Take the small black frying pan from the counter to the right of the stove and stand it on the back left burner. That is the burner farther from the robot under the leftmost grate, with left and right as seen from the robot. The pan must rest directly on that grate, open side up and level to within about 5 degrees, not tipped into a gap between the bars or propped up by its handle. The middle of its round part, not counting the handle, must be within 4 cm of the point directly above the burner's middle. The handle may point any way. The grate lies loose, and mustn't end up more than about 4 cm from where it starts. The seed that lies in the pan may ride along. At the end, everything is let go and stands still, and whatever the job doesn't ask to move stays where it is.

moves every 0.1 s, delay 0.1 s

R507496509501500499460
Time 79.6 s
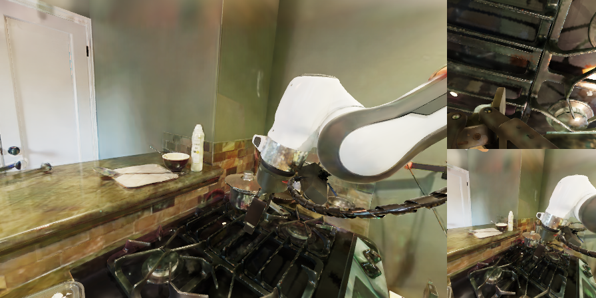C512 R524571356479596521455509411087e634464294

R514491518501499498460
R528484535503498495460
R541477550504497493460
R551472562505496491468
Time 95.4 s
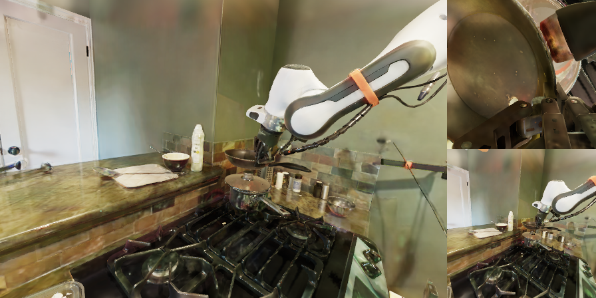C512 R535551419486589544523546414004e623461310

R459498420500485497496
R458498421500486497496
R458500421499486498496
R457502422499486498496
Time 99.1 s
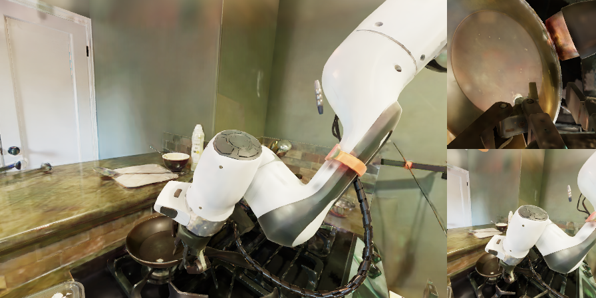C512 R482593348469589534557546432032e593467318

R521458480
R525446479
R528438480501500497500
R528438481501500497500
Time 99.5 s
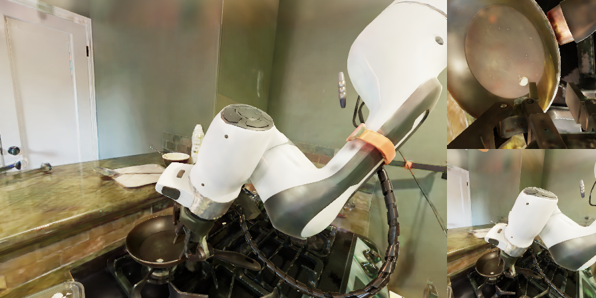C512 R483581344468589534557546432032e601464312

R527441482500500497500
R524455484500500497500
R520468486499499497500
R516485490498499497500
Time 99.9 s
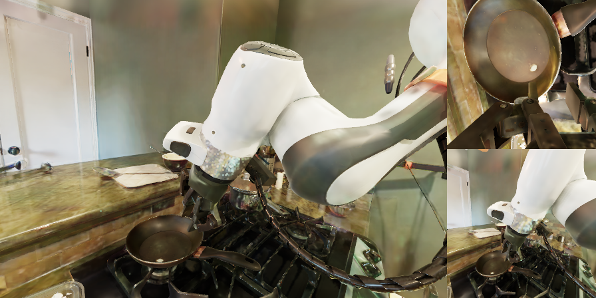C512 R487562340468588536556548432032e615462304

R512498492498499496500
R510505494497499496500
R508508494497499496500
R507507494497499496500
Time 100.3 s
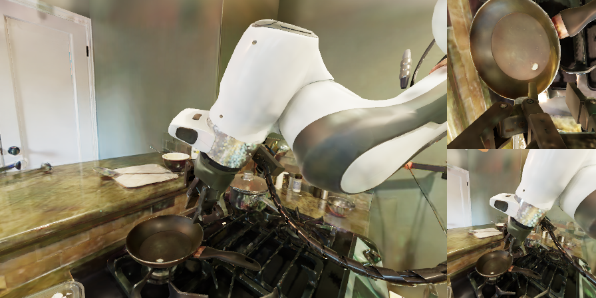C512 R489558340468587537556549433032e619462302

R506506494497499497500
R505505495498500497500
R503503496
R502501498
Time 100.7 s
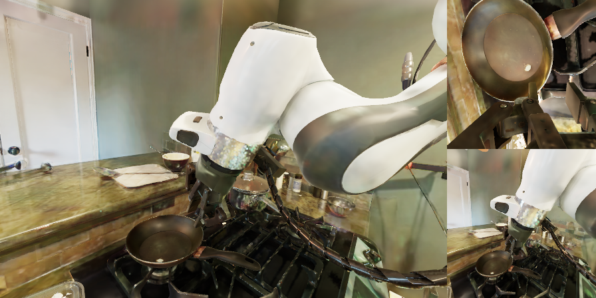C512 R490560338470589535557546432032e619462302

hold
hold
hold
hold
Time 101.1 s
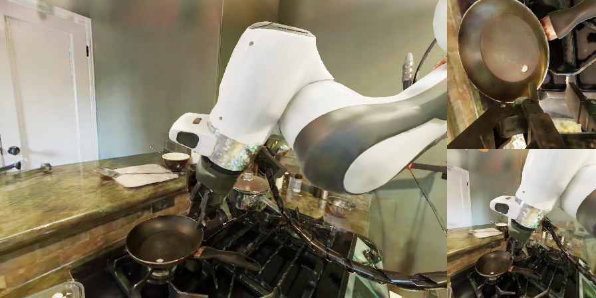C512 R491560338471589534558545432032e620462302

hold
hold
hold
hold
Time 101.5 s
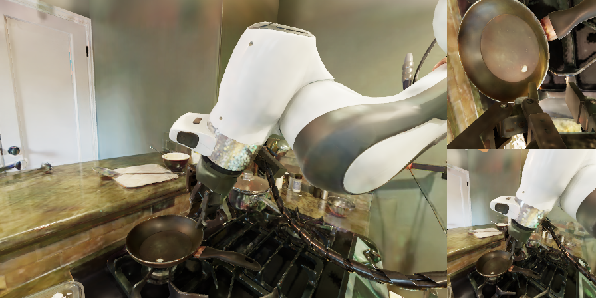C512 R491560338471589534558545432032e620462302

hold
hold
hold
hold
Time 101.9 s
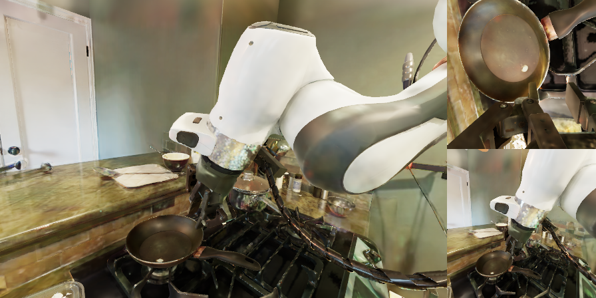C512 R491560338471589534558545432032e620462302

hold
hold
hold
hold
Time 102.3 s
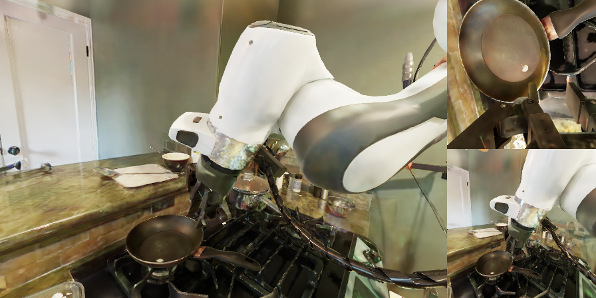C512 R491560338471589535558545432032e620462302

done
